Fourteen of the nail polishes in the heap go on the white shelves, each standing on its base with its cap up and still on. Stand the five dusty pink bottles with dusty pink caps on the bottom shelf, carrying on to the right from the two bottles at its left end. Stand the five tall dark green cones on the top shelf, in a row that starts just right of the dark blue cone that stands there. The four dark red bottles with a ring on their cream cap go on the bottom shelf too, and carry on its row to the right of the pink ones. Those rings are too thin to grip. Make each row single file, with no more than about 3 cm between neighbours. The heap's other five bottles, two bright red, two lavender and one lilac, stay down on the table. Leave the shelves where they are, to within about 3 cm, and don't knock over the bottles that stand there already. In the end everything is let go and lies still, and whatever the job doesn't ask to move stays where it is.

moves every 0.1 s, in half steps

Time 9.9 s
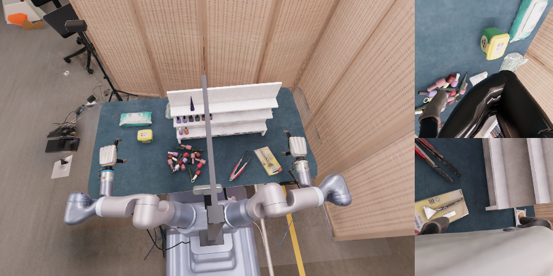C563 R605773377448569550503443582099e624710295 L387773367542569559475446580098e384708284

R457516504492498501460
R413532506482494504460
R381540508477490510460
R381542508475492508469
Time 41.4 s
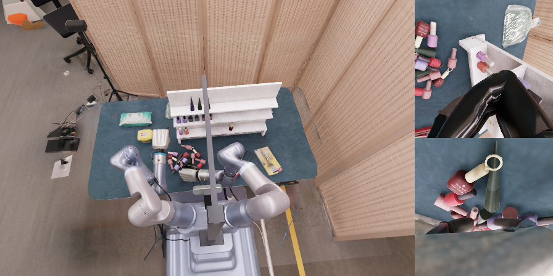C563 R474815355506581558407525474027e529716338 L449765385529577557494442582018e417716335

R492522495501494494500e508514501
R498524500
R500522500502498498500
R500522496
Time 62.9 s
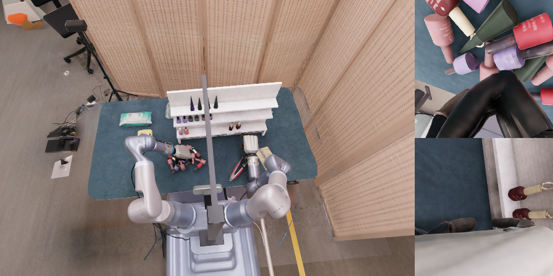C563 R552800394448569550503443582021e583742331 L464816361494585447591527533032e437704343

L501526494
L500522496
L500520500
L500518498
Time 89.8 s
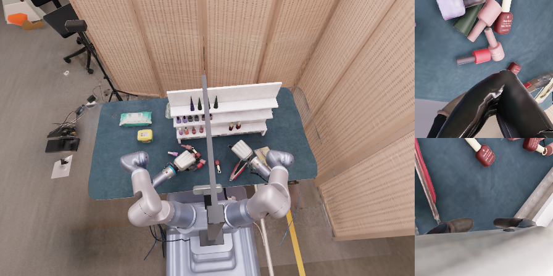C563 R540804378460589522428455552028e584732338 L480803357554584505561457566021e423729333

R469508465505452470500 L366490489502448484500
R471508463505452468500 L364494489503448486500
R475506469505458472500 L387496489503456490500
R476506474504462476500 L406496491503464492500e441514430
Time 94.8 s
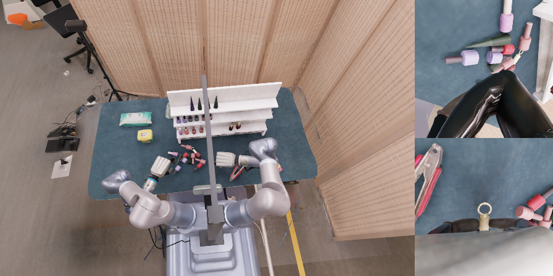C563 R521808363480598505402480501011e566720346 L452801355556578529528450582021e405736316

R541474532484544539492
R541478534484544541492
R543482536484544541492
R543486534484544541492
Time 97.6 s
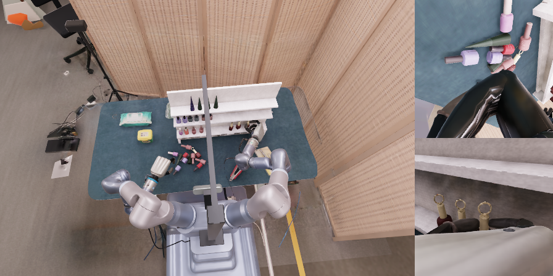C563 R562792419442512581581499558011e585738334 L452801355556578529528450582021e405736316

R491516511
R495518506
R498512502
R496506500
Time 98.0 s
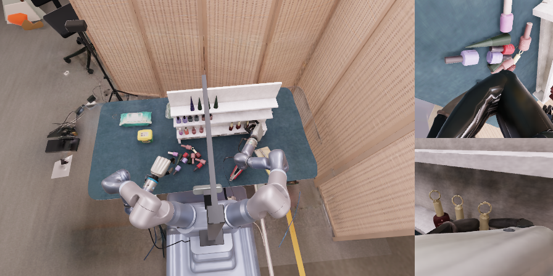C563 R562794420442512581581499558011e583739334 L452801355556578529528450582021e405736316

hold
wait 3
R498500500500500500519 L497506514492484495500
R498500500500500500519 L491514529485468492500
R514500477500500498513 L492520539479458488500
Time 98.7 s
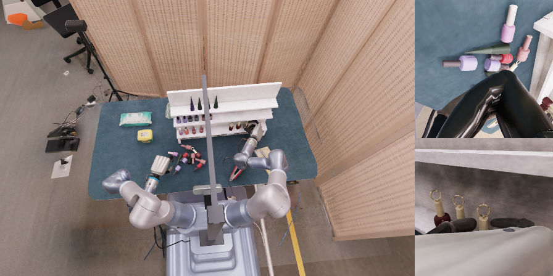C563 R561794420442512580581499559020e584739333 L450803359554578531513455588021e406737316

R533500455500500498505 L492522543477452488500
R545506434500492482500 L494522544475450486500e506508501
R543508426503484468500 L496520544475450486500e510510501
R521514432504478456500 L494520540477450486500
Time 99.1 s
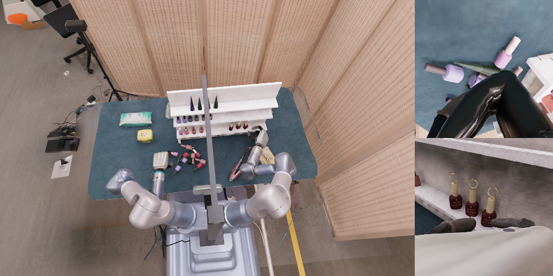C563 R568795407438520576575486565021e590739329 L447807368548580537478471593021e408739317

R502516442505474448500 L498522536477450484500
R481518452505470448500 L505522527479448486500
R478520454503472448500 L512520517483446488500
R476518461505474452500 L516518506489450491500
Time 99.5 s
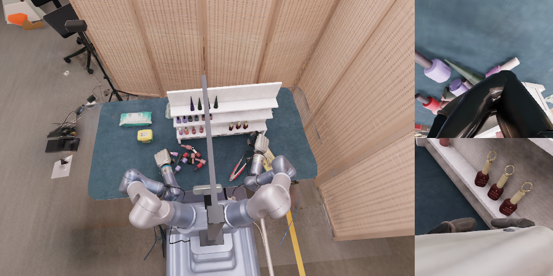C563 R565799397435542564550461577021e589742328 L447812373539582542443485581021e416745318

R475516467504476458500 L517518496493456493500
R486508483502486476500 L513510495496474496500
R495500493501496494500 L508502497500492498500
hold
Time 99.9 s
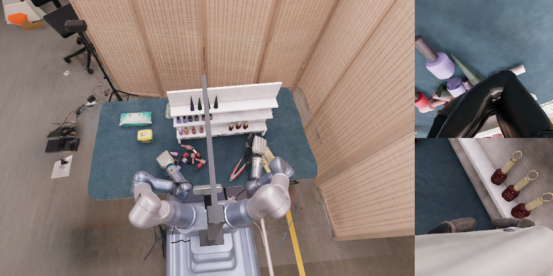C563 R562800394437550559538453580021e588743328 L449814372535582546431489572021e425751317

hold
hold
hold
L513502495494486497500
L525502488488472495500
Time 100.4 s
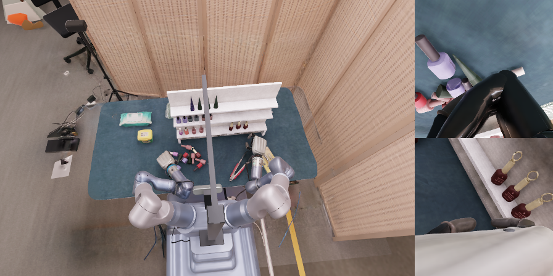C563 R562800394437550559538453580021e588743328 L450814371532583546427491567021e427752317

L533516487489470491500
L527530489491474491500
L517524494494484495500
L510522499496492498500e525496512
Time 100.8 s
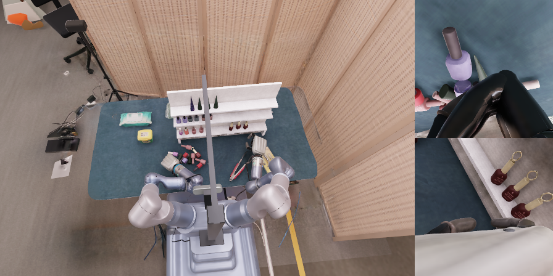C563 R562800394437550559538453580021e588743328 L454818370528584547417497556021e437756317

L504524500e515492515
L502524500
L500518502
L502514500
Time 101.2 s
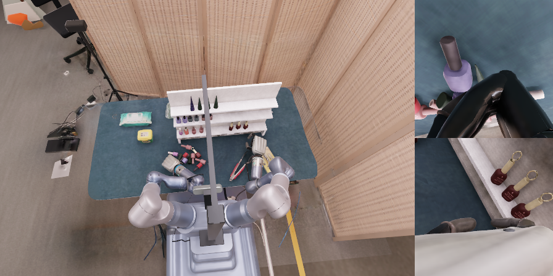C563 R562800394437550559538453580021e588743328 L454822370528584546417498555021e439755319

L502512500e509492513
L502514498e511490515
L500514502
L498514504
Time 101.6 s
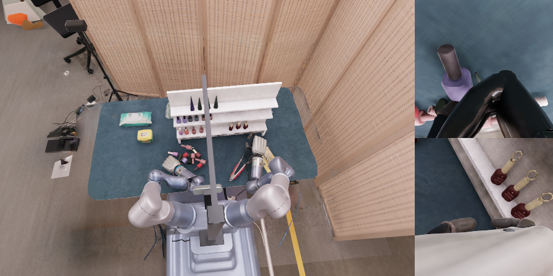C563 R562800394437550559538453580021e588743328 L454825370528584546416498555022e440754320

L500508500500500500475
L502504498500500500475e505494509
L502500500500500500490e503494508
L500500502498500500490
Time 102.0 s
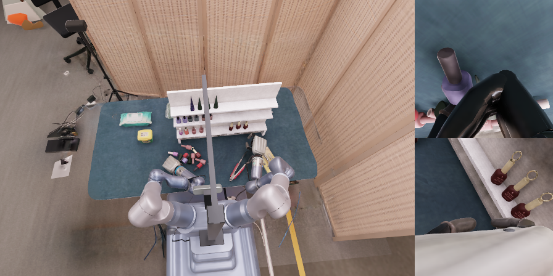C563 R562800394437550559538453580021e588743328 L455826370528584546416498555013e441754321

L500500502500500500490
hold
hold
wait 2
L500472500
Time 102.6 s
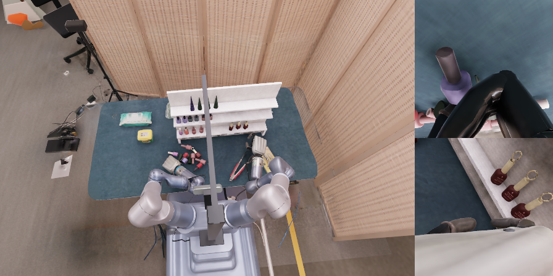C563 R562800394437550559538453580021e588743328 L455825369528584546417498555013e441753322

L500444500498502502490
L513408513496512516490
L528390523495522528490
L553388537494530538490e568426567
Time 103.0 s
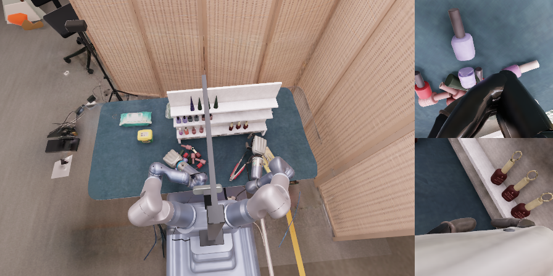C563 R562800394437550559538453580021e588743328 L458808371520590539424490564013e445746328

L564394542492534545490e594402569
L575396552491540547490
L579400554491540547490
L583406552492538543490
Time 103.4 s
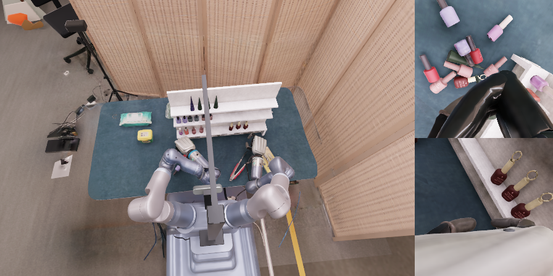C563 R562800394437550559538453580021e588743328 L472789380496596527451475584013e462728337

L585408551492538543490e588404505
L586408547492538543490e583404496
L586404545494540546490
L587408539496540544490
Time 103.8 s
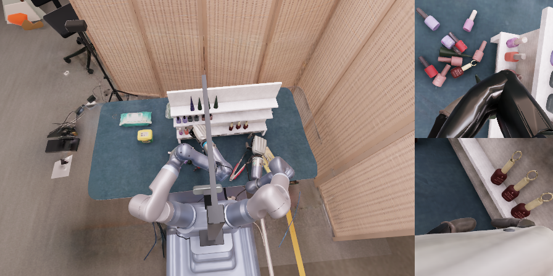C563 R562800394437550559538453580021e588743328 L488772389471593524486471595013e477712337

L583412534496540544490
L584414528496542544490
L582414524496542542490
L580412522494542542490
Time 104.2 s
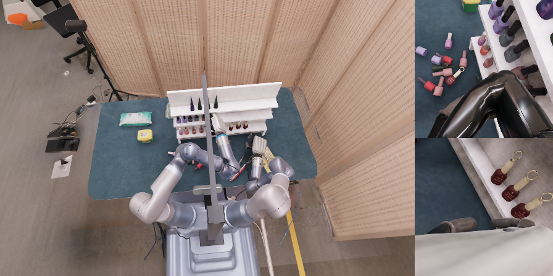C563 R562800394437550559538453580021e588743328 L504755394450581531523478595013e484700333

L580412522492540541490
L580412524492540541490
L578414524492540541490
L574418525492540541490
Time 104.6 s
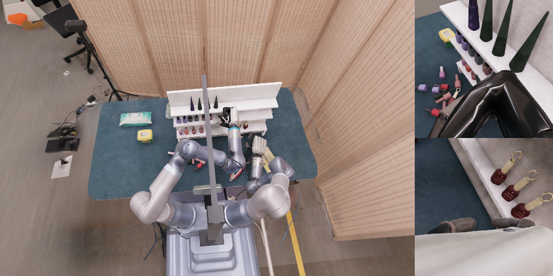C563 R562800394437550559538453580021e588743328 L519739399436563543554498584013e484689330

L570420529492540541490
L552430539492538537490
L535440550493534533490
L502466559494522522490
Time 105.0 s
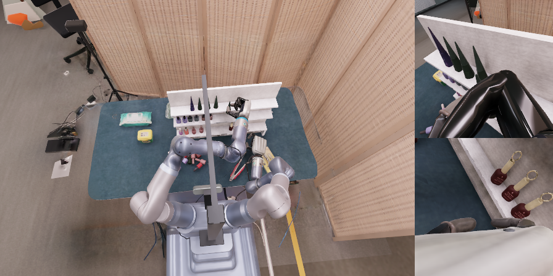C563 R562800394437550559538453580021e588743328 L529726407433547558571520567013e480681330

L482486561495510508490
L473506552
L476512542
L485518527
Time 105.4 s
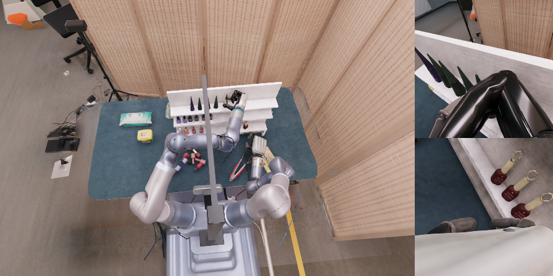C563 R562800394437550559538453580021e588743328 L525727416434546559573523565013e475681333

L490522517
L495522508
L495520506
L498512502
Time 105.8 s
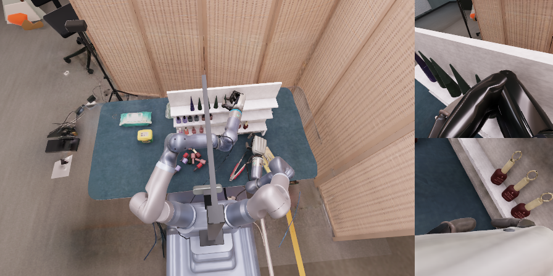C563 R562800394437550559538453580021e588743328 L524730418433546559573523565013e475684334

L500506500
hold
hold
L500500500500500500516
L500500500500500500516
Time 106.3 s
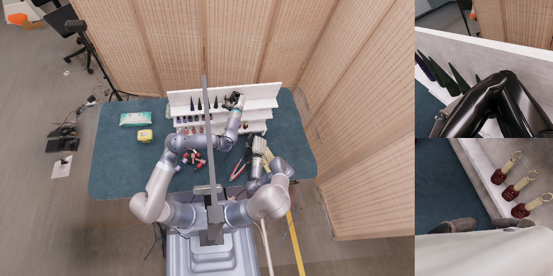C563 R562800394437550559538453580021e588743328 L524731418433546559573523565016e475684334

L500500500500500500512
hold
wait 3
L518500484
L538500465
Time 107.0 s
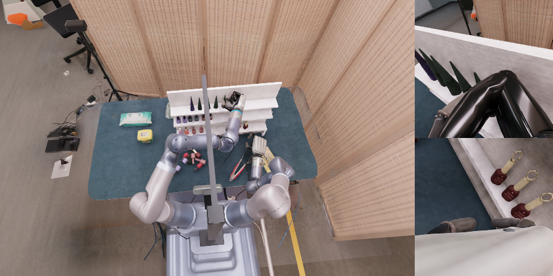C563 R562800394437550559538453580021e588743328 L526731416433546558572523565019e475684334

L538520439496500482500
L521538426493496467500
L472560433492496461507
L437574446491494453507
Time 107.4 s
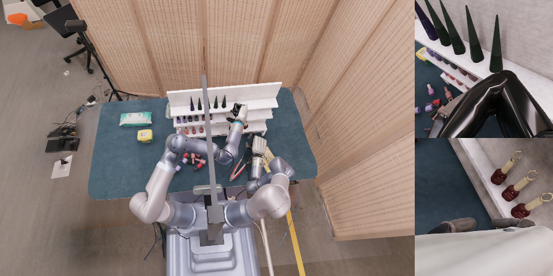C563 R562800394437550559538453580021e588743328 L527741402447566554575506566022e473685335

L407586465490492455505
L402586476492492459500
L397590484492492461500
L399590488490492459500
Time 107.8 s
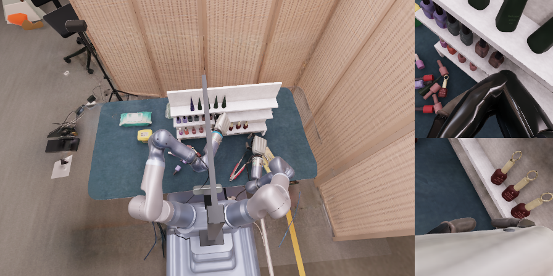C563 R562800394437550559538453580021e588743328 L510758397470583547570486570023e454695342

L397596488490492461500
L396596490490492461500
L397598488488492461500
L396598490488492461500
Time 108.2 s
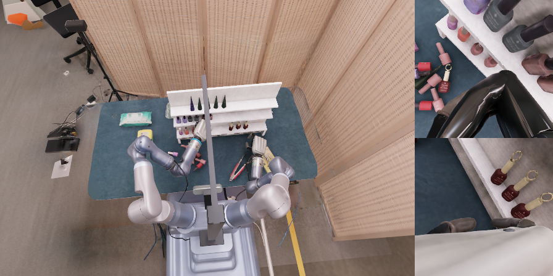C563 R562800394437550559538453580021e588743328 L491775396496592540560470574023e431710341

L396598490490494461500
L394598492490492463500
L408584491491494471500
L426568493494494477500
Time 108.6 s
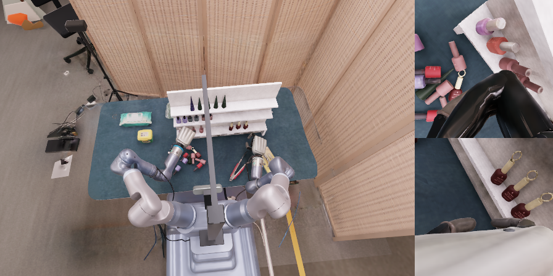C563 R562800394437550559538453580021e588743328 L474792394519592534547461579023e414721332

L460538496497498488500
L482516496
hold
hold
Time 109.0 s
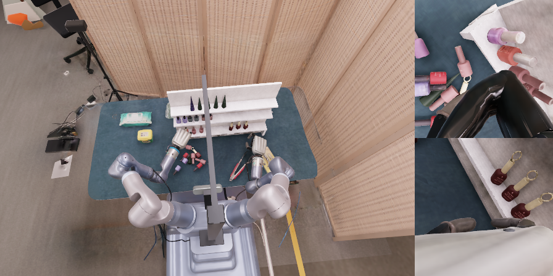C563 R562800394437550559538453580021e588743328 L470795394522592534546460579023e412724329

hold
L488530503
L479558506
L473572505500498504500
L482572504
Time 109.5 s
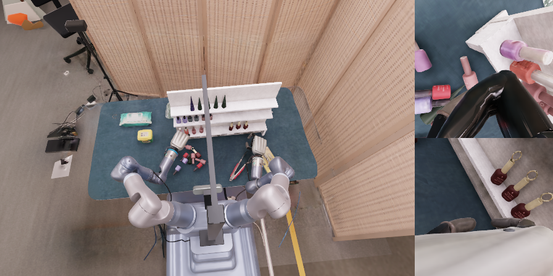C563 R562800394437550559538453580021e588743328 L466805396522591534545460580023e413730327

L487568505
L490560501
L494538501
L498532500
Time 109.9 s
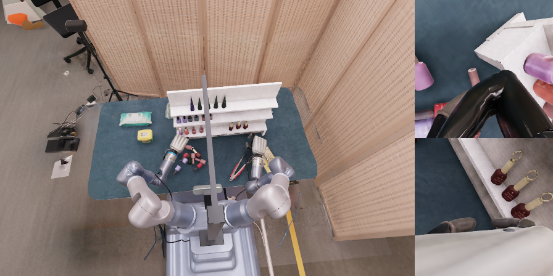C563 R562800394437550559538453580021e588743328 L464815396521592534545460580023e417738325

L500530500
L502530498
L502524498
L502516498
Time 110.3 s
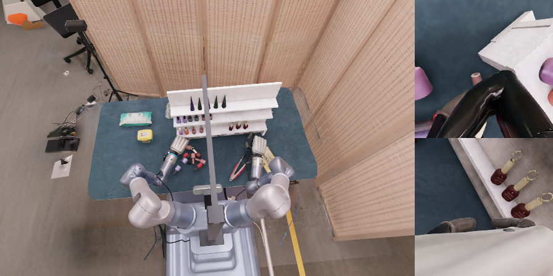C563 R562800394437550559538453580021e588743328 L464820397521592534545460580023e420742324

L500514498
L500516498
L500518498
L502518498
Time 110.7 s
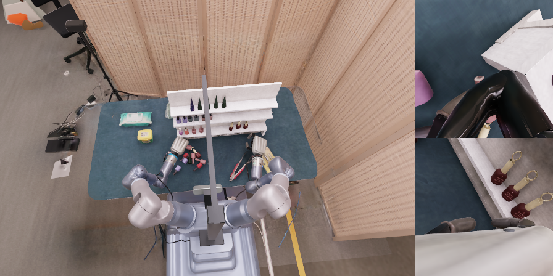C563 R562800394437550559538453580021e588743328 L464823397521592534545460580023e421744323

L502512498
L502506498498500500473
L502502498498500500473
L500500500500500500491
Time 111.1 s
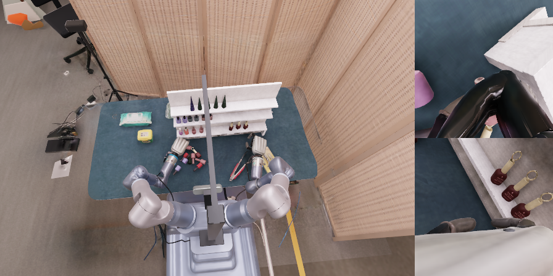C563 R562800394437550559538453580021e588743328 L464824396521592533545461580013e422745322

L500500502500500500491
L500500502500500500491
hold
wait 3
L499472492502502500491
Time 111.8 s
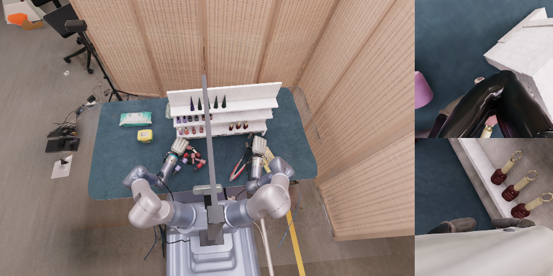C563 R562800394437550559538453580021e588743328 L465823396521592533546461580013e421744323

L498444484502502502491
L509418489512504519491
L525410494521508534491
L553424497526512541491
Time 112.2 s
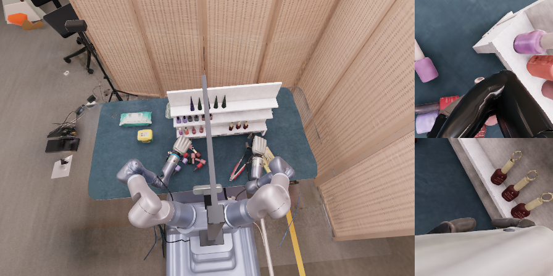C563 R562800394437550559538453580021e588743328 L467809393504591542557463573013e419736328

L560444502528514547491
L574462501528514547491
L578466502528516547491e561514518
L580472502528516547491e565516514
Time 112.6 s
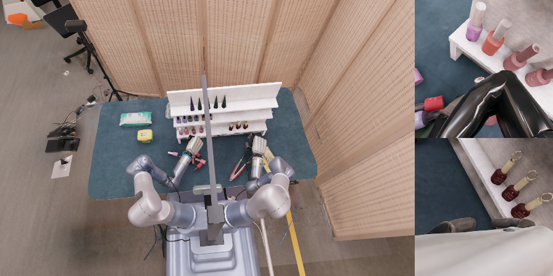C563 R562800394437550559538453580021e588743328 L480801394478576561577475559013e429736332

L580474506528514547491
L580476508527514549491
L578476508529514549491
L575478511529516549491
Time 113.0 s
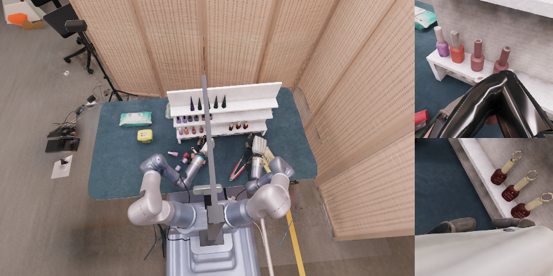C563 R562800394437550559538453580022e588743328 L495796396461549578588495548013e444737335

L573482513527516551491
L560482526527514551491
L551486533527514549491
L525490549521510534491
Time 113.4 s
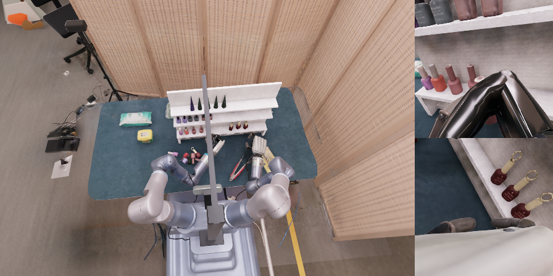C563 R562800394437550559538453580022e588743328 L505793402457519588590518540012e455737335

L508496559512508521491
L492498558507504511491
L489500547
L489504535
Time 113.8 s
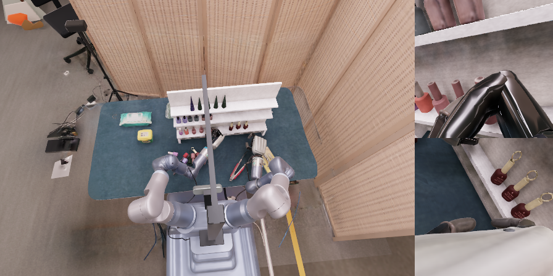C563 R562800394437550559538453580022e588743328 L505793412458512590589522539012e456737335

L492510525
L495516514
L497516506
L498512500
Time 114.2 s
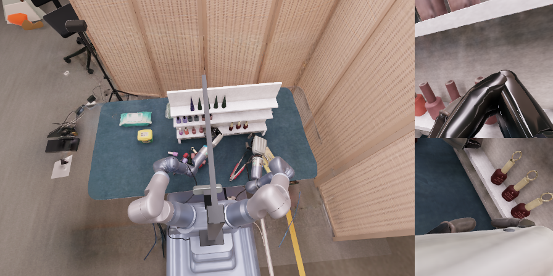C563 R562800394437550559538453580022e588743328 L504796415458512590589522539012e457739333

L500504500
hold
hold
hold
L498500500500500500518
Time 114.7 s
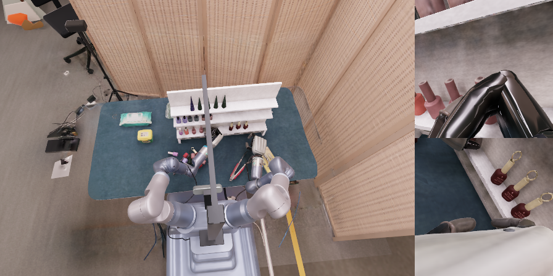C563 R562800394437550559538453580022e588743328 L504796415458512590589522539012e457740333

L500500500500500500518
L498500500500500500513
L498500500500500500505
hold
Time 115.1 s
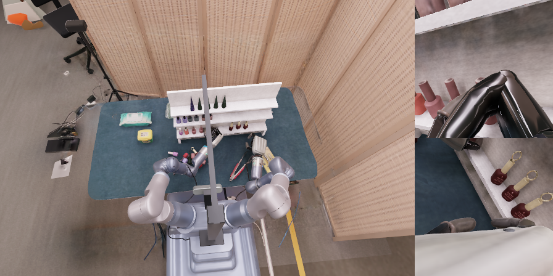C563 R562800394437550559538453580022e588743328 L504796415458512590589522539021e457739333

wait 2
L513500473498498500500
L525500446
L525508430477494490500
L513514427460490482500
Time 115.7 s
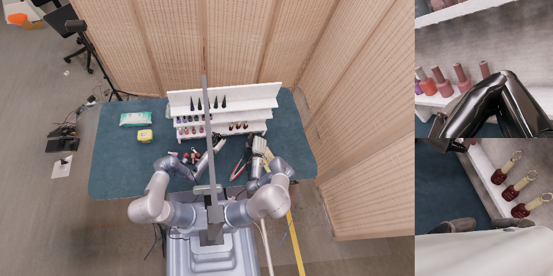C563 R562800394437550559538453580022e588743328 L507798404456523587589524539021e456736335

L493512449450486477505
L475518467446484475505
L460520480444482474500
L455524484444484476500
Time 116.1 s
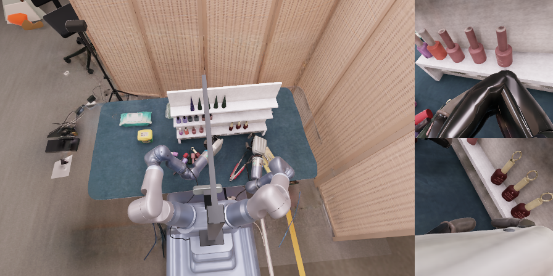C563 R562800394437550559538453580022e588743328 L502803397455561565589524540023e447724341

L453522487444484476500
L451524489444484476500
L449524489444484476500
L449524489444486476500
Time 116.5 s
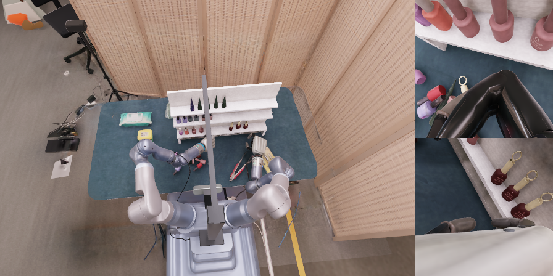C563 R562800394437550559538453580022e588743328 L493809393463588529588525540023e433714342

L452522493450486479500
L456520496456486482500
L476510498475494490500
L492500501492498497500
